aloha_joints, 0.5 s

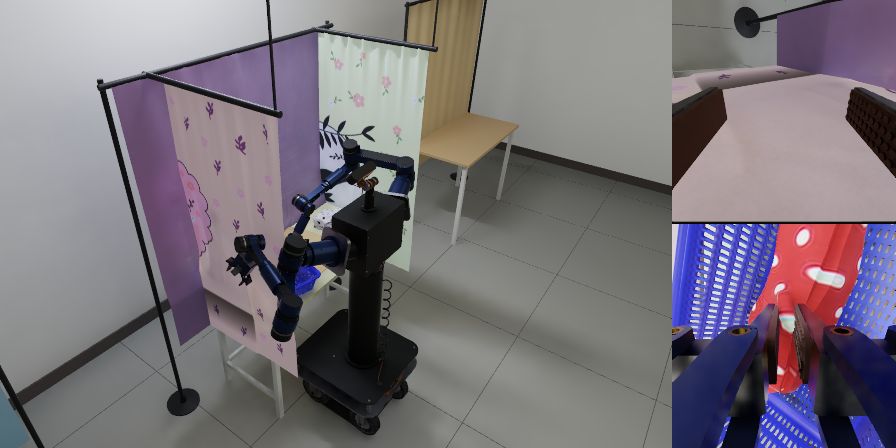R joints 4 87 -72 83 45 85, 367 140 113, 22 48 -85, 13 -88 -46, 9. L joints -11 -57 -153 86 -62 64, 331 450 260, 58 -1 -82, 82 2 58, 75. Camera -1039 1511 1625, 51 -66 -55, -79 -61 0
[-0.189, -1.001, -2.668, 1.506, -1.082, 1.119, 1.00, 0.074, 1.525, -1.251, 1.454, 0.781, 1.484, 0.12]

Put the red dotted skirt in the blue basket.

[-0.189, -1.001, -2.668, 1.506, -1.082, 1.119, 1.00, 0.020, 1.467, -1.325, 1.380, 0.763, 1.514, 0.00]
